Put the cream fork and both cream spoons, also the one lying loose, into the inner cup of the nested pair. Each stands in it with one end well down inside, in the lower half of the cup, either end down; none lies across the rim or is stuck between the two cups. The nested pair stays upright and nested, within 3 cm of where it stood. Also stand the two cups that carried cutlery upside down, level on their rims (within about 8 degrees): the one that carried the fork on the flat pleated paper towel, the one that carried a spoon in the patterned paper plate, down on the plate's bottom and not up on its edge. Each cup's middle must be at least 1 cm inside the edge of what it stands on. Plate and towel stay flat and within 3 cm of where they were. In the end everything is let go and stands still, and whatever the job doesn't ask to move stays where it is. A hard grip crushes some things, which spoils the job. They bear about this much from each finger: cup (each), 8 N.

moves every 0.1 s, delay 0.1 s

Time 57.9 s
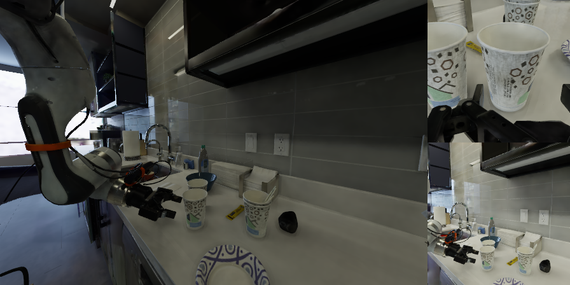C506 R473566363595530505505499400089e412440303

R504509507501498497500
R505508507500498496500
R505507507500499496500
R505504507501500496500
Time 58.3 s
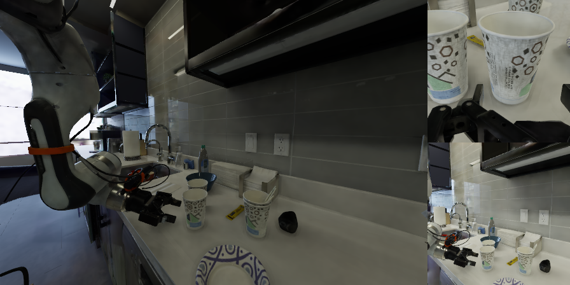C506 R473570363595530507508499400089e413442305

R505502507501500496500
R505499508501501496500
R505497508501501497500
R505497508501501497500
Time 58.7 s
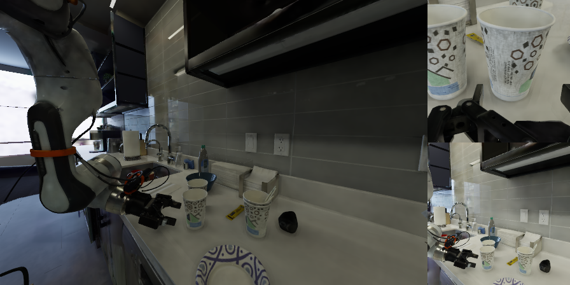C506 R473571363595530508509499400089e414442307

R505497508501501497500
R504498508501501497500
R502500507
R501501505
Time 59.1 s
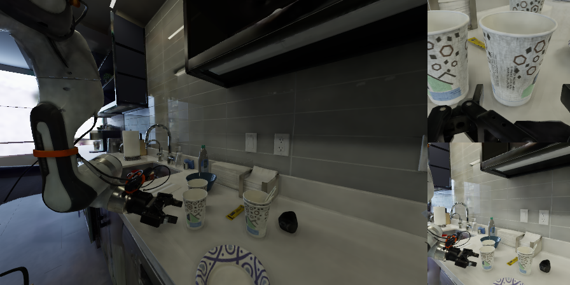C506 R474570364596528508508500400089e415443308

R500501502
hold
hold
R499498499
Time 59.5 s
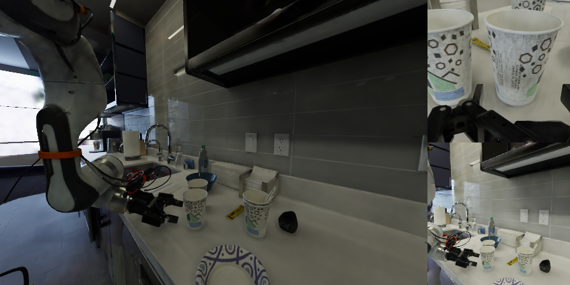C506 R474571365596527507508500400089e416444310

R499498499
R500498499
R500498499
R500498499
R500498499
R500498499
R512504499
R524509499
R534512499
R538517500
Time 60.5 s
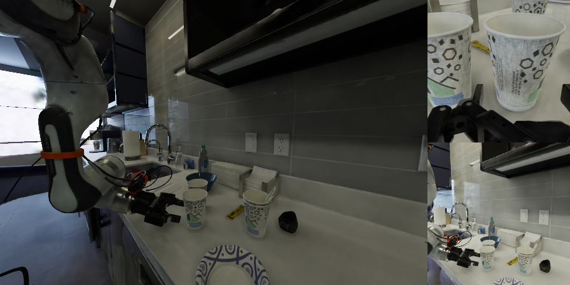C506 R478570365596526508508500400089e417444310

R532517501
R525517503499500503500
R517515504500500504500
R513514504500500504500
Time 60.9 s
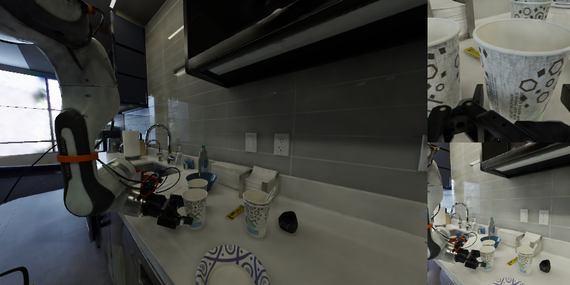C506 R487572364597524508508500400089e421445311

R508512504500500504500
R505512503500500504500
R503512503500500504500
R502512502500500504500
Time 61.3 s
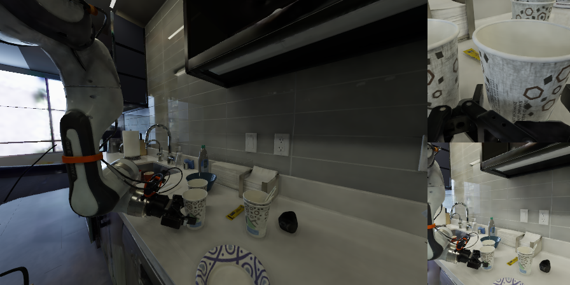C506 R489572365597523508508500400089e422446312

R502512502500500504483
R502512502500500504483
R502510502500500504486
R502507501
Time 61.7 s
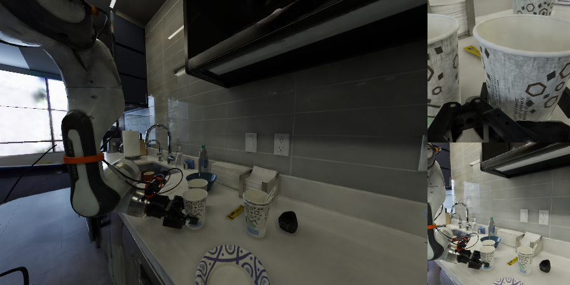C506 R489573365596526508508500400074e422446312

R501504501
hold
hold
R498499501
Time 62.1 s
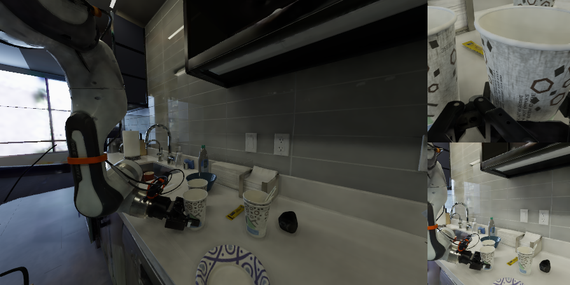C506 R490575365596528508508500400071e423447312

R498498500
R498498500
R499498500
R499474500500500491500
R500450500500500483500
R504442489500505486500
R506444478499510494500
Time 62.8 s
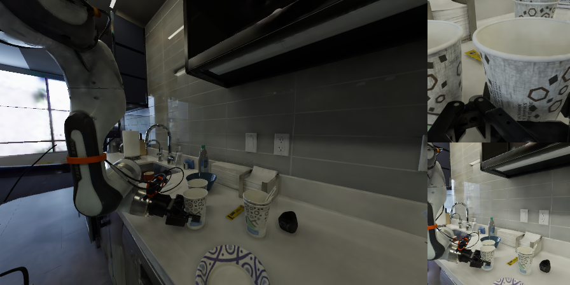C506 R491570366597521508508501400071e422446311

R511451463498515500500
R515457455497517503500
R518468449497518505500
R519477446497519506500
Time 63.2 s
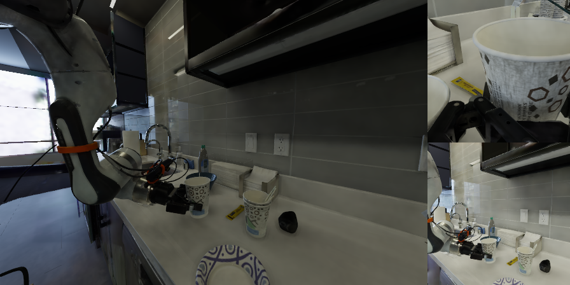C506 R495558360598519496496500400071e418442304

R519485445497519505500
R518490445497519505500
R518494446497519504500
R518496447497519503500
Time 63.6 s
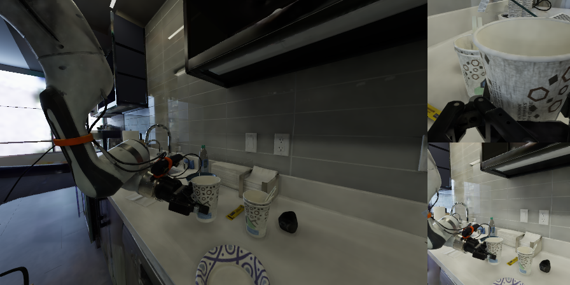C506 R501554348596521481480499402071e416439298

R518496448497519502500
R519495449496519501500
R520492450495519500500
R520491450494519499500
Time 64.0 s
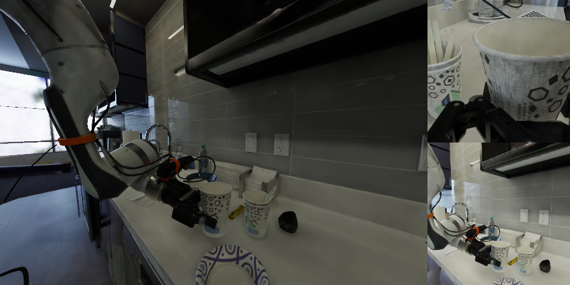C506 R509554333590523463463497407071e418439296

R518492453494519498500
R516494458494517497500
R513495465494515498500
R507497475495511498500
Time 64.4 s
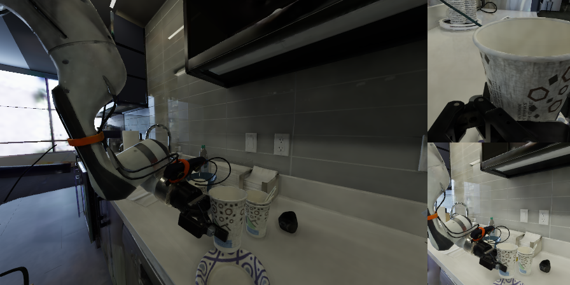C506 R514552322585520451451496413071e421440296

R505497479495510499500
R503496481495510498500
R503495481496509498500
R503495482496509498500
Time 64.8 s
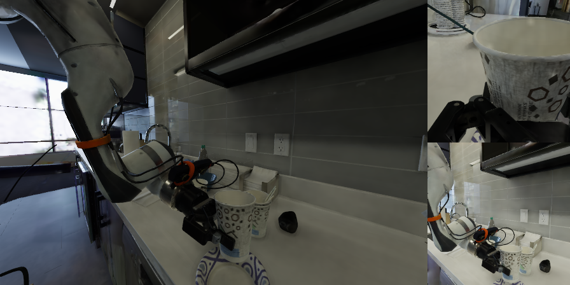C506 R518551316582517445445495417071e423441297

R503496483496508499500
R502496484496508499500
R501496484497508499500
R501496484496508498500
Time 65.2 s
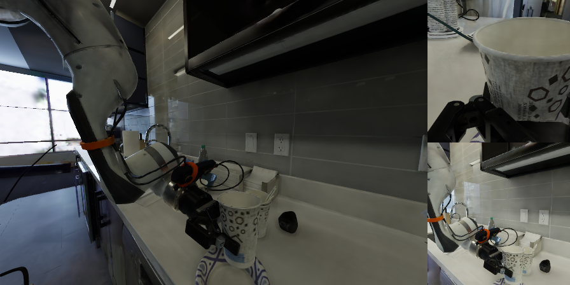C506 R520551313580516442442494419071e425441298

R500496487497507499500
R498497490497506499500
R497497492498505499500
R496497493498505499500
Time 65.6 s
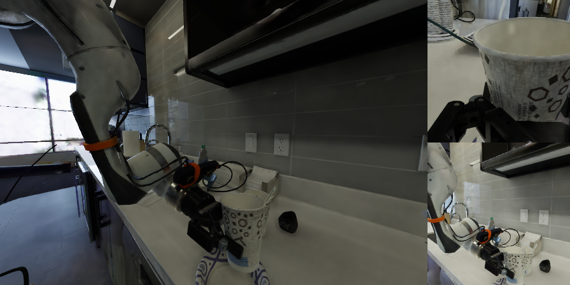C506 R521551311578514439440494421071e426442299

R496497493498505499500
R496497493498505499500
R497497495498504500500
R498498497498502500500
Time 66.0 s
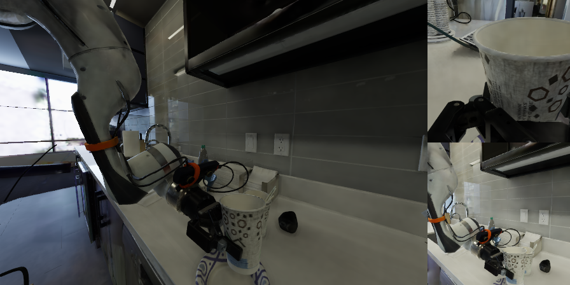C506 R520550309577513437437494422071e426442299

R499499500
hold
hold
hold
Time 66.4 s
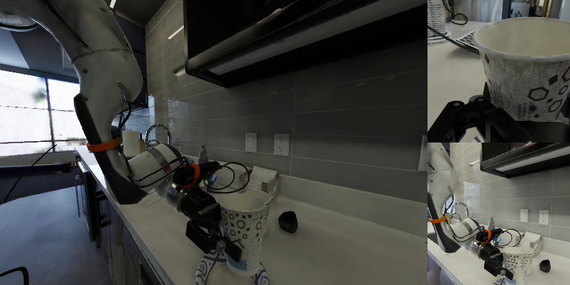C506 R520550309576512436436493423071e427442300

hold
hold
hold
R500499499517503485500
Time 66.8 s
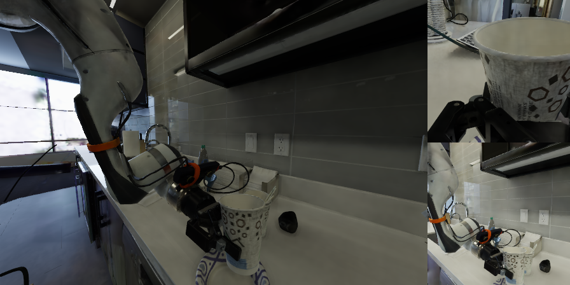C506 R520550309576512436436492423071e427442300

R500499500534506470500
R499500500548508457500
R498500499555509451500
R498500499556509450500
